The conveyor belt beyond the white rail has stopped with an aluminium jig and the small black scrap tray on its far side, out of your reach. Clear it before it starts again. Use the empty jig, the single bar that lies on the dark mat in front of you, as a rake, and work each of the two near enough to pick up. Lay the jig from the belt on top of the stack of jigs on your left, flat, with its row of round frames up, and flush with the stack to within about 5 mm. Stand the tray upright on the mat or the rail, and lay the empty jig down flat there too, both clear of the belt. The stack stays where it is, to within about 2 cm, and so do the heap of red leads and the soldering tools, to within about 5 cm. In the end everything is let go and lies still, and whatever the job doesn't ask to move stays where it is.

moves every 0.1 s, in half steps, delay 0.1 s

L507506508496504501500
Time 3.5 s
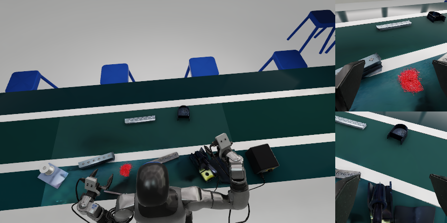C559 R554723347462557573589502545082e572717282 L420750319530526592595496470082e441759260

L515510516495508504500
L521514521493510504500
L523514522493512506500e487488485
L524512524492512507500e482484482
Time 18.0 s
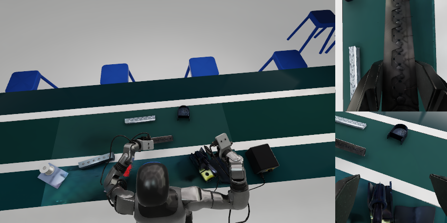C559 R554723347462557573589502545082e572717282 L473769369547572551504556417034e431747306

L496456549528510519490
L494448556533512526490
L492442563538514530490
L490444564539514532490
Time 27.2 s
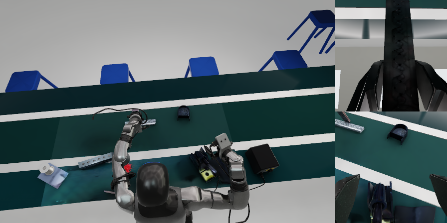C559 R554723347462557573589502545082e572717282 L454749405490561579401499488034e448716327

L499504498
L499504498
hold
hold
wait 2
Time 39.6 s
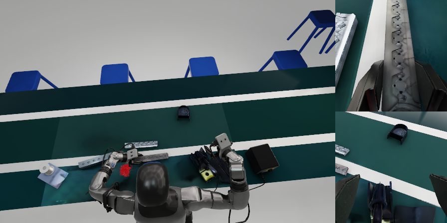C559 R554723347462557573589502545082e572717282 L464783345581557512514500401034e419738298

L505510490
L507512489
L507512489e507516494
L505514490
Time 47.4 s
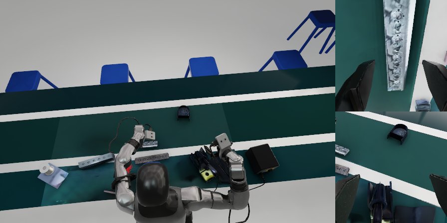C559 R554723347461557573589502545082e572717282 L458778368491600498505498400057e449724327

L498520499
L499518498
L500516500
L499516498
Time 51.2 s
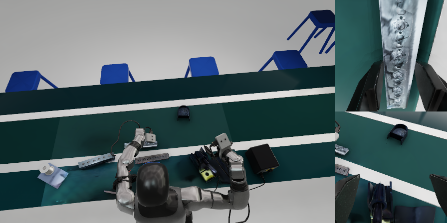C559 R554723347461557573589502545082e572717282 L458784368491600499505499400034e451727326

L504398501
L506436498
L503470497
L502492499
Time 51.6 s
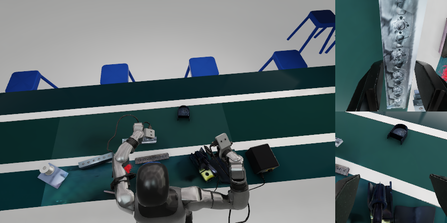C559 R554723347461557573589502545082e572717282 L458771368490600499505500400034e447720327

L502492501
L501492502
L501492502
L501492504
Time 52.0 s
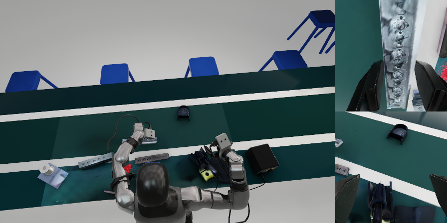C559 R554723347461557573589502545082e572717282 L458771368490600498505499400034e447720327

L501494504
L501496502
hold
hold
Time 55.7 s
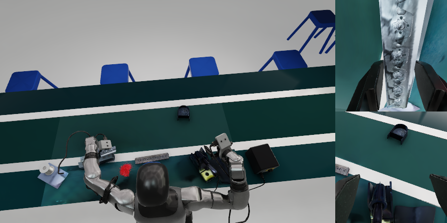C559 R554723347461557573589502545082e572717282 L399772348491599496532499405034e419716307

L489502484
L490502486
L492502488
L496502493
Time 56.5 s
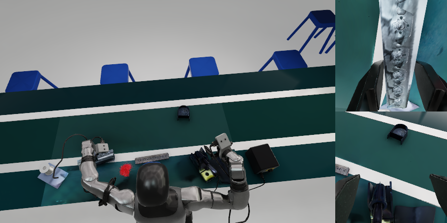C559 R554723347461557573589502545082e572717282 L396773344491599496531499405034e417716304

L496506495
L494504495
L496506495
L499510496
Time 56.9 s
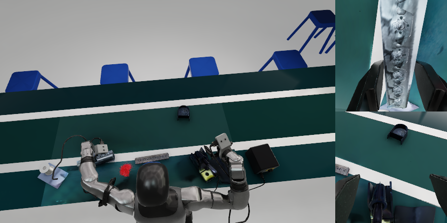C559 R554723347461557573589502545082e572717282 L395774343491600496531499405034e416716303

L499510498
L500508500
L502510501
L500510500
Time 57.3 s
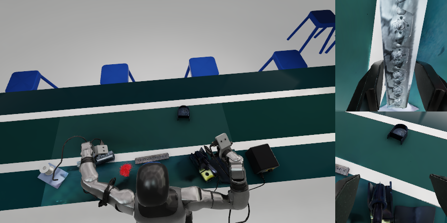C559 R554723347461557573589502545082e572717282 L395775343491599496531499405034e416717303

L500512500
L500512500
L502508501
L502506501
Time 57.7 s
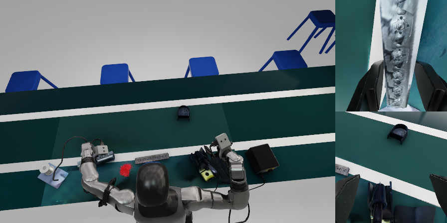C559 R554723347461557573589502545082e572717282 L395776343491600496531499405034e416717304

L502506499
L502506499
L502506501
L502506501
L502506499
L502506499
L502506499
L502506501500502500518
L502506501500502500518
L502506499500502500516
L501504498
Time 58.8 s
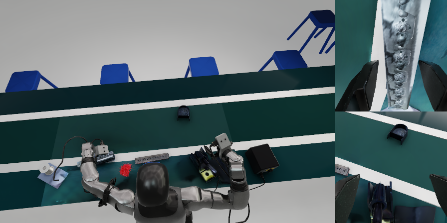C559 R554723347461557573589502545082e572717282 L395777343491600497530500405049e417718304

hold
hold
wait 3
L500480500
L500460500
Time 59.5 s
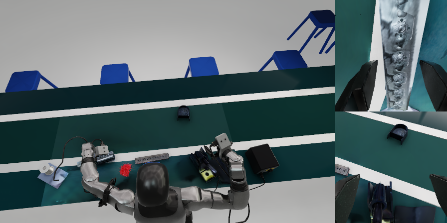C559 R554723347461557573589502545082e572717282 L395777343491600497530499405051e416717304

L501452498
L500456492
L502464487
L506468484
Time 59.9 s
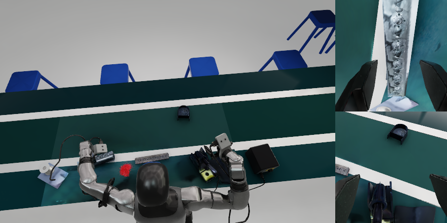C559 R554723347461557573589502545082e572717282 L395770343491600497530500405051e415714301

L512454463
L520440446
L525430436
L529432437
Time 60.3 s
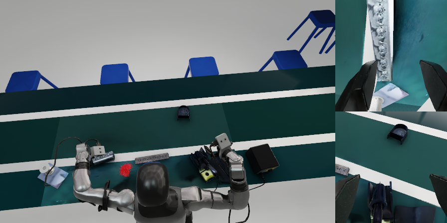C559 R554723347461557573589502545082e572717282 L396760335491600498532500405051e413709293

L522456460
L514480483
L506498500
hold
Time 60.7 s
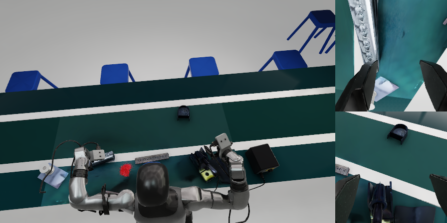C559 R554723347461557573589502545082e572717282 L399754329492600497531499405051e412706285

hold
hold
hold
hold
hold
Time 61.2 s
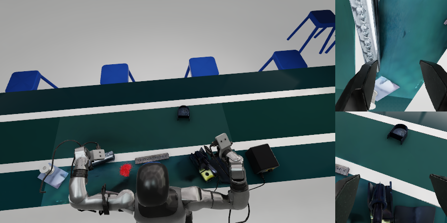C559 R554723347461557573589502545082e572717282 L399753329491600497530500405051e412706285

hold
Re500500500
R497502503e501502502
R493504506501496502500e499504504
R486510508499494504500e500506508
R485512513499492504500e499508511
R482516516499492504500e500508513
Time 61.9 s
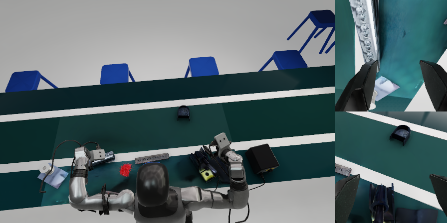C559 R552723348459556572588504548082e572718283 L400753329491600497530500405051e412706285

R478518517498490507500e498510515
R473520521498488507500e499512517
R467522522498486509500e497512520
R463526523498484507500e498512521
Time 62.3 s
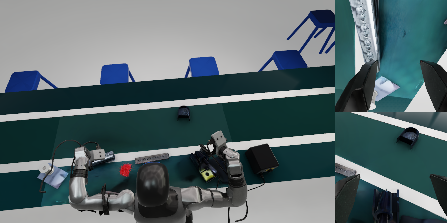C559 R548726351452554569584507554082e572720286 L400753329491600497530500405051e412706285

R457526523498482507500e497514524
R451526523498482507500e496512528
R446528522498480507500e494512529
R442530521498478507500e493512531
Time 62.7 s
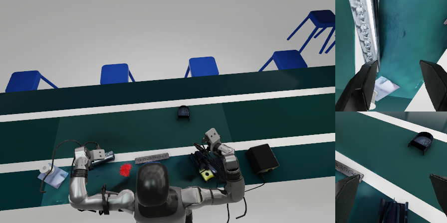C559 R540729355442552563577510562082e571722290 L400753329491600497530500405051e412706285

R435528521498476507500e491510534
R432530518498474507500e491510534
R429530515499474504500e489508534
R426530511499472502500e488506537
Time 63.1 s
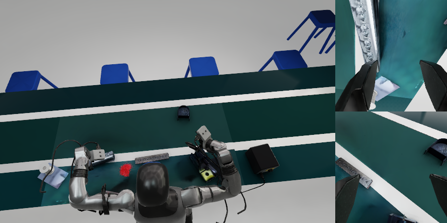C559 R529734359432550554567514573082e570723296 L400753329491600497530500405051e412706285

R423530506499472502500e487502539
R424530504498472501500e486500538
R422530498500470500500e484500538
R424530496499470498500e482496539
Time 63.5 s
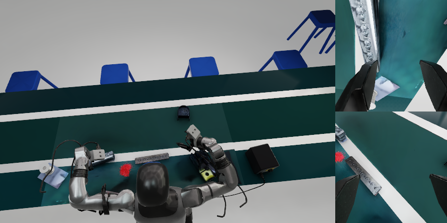C559 R516738360423549541554515583082e567723303 L400753329491600497530500405051e412706285

R426532491501470496500e482494539
R430532488501470496500e482492537
R433532484500472494500e481490535
R438532481502472493500e479488535
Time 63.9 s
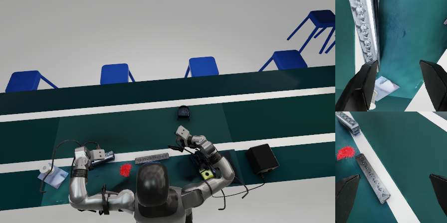C559 R503743359418551527539513591082e564722309 L400753329491600497530500405051e412706285

R444532479502472491500e481486533
R449532477503472491500e480484531
R456532478503474489500e479482529
R462532476503476489500e481480527
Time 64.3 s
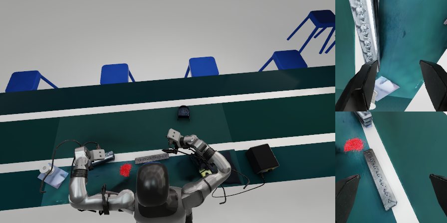C559 R494748356418555515524510596082e561720315 L400753329491600497530500405051e412706285

R468530478503478489500e480480525
R475530480502478487500e480478523
R480528481504480486500e481478520
R485528484505482488500e482478518
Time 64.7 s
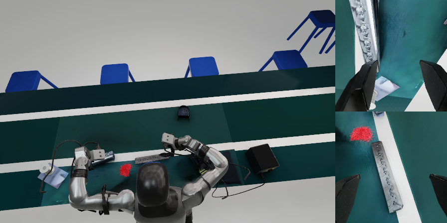C559 R490754352421561505512508599082e558716319 L400753329491600497530500405051e412706285

R489526484505484488500e484480515
R492522488505484488500e486480515
R497518490505486488500e485482513
R500516494505488490500e488482510
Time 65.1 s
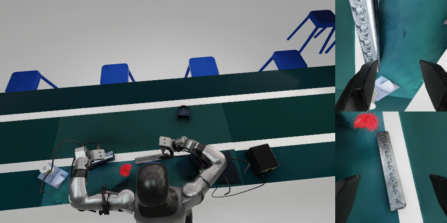C559 R489759349426567499503505600082e555712322 L400753329491600497530500405051e412706285

R501512496504490493500e490484507
R499508496505490494500e490486507
R498506499505492494500e492488507
R498502499505494496500e493490506
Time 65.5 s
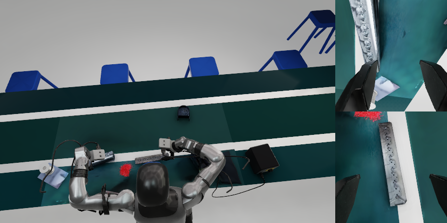C559 R490762348430571497499504600082e554710323 L400753329491600497530500405051e412706285

R496498499503496497500e495492504
R494494502e497494503
R493492504
R493492504
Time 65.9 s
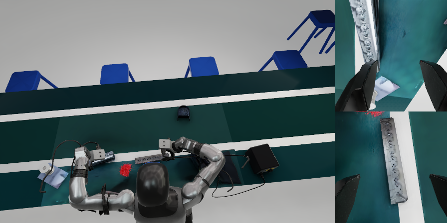C559 R490763348431573496498504600082e553709323 L400753329491600497530500405051e412706285

R492490502
R494494502
R496496501
hold
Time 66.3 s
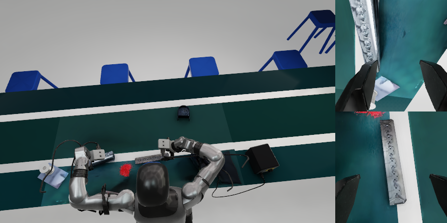C559 R490762348431573496497503600082e553709323 L400753329491600497530500405051e412706285

hold
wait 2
R496528501501494502476
R490558503501490502476
R491578505501488502486
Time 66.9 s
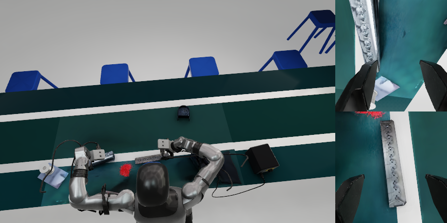C559 R488764348431572495495502600066e552711324 L400753329491600497530500405051e412706285

R496576507502490501500
R498564507502492501500
R498552507502494501500
R499542504500494500500
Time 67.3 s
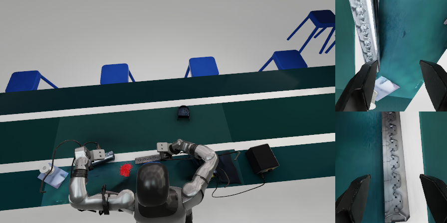C559 R486776348430571491489502599058e548719326 L400753329491600497530500405051e412706285

R501536502
R502530501500496500500
R504524499
R504520499
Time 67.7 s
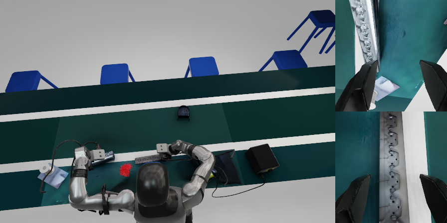C559 R486782349430571489486501599058e545724327 L400753329491600497530500405051e412706285

R505520496
R505522496
R505522496
R503518495
